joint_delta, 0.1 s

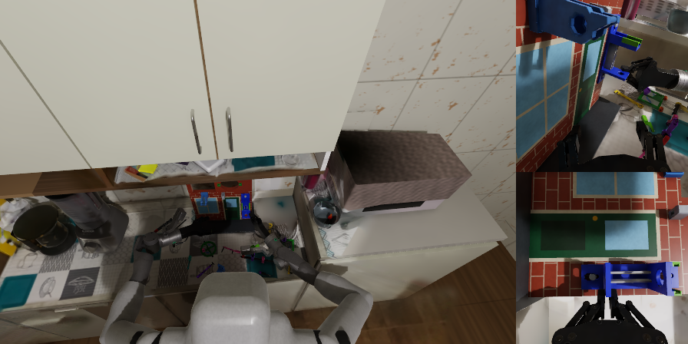R joints 39 36 -78 -82 -33 15 -27, 560 -25 135, 82 57 4, -4 -1 100, 6. L joints -16 39 16 -77 -42 15 -57, 512 160 137, 46 -87 -17, -83 -49 27, 72. Camera -78 -32 1231, 63 -2 -77, -1 -100 2

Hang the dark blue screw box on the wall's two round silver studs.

R495497494509499498503494
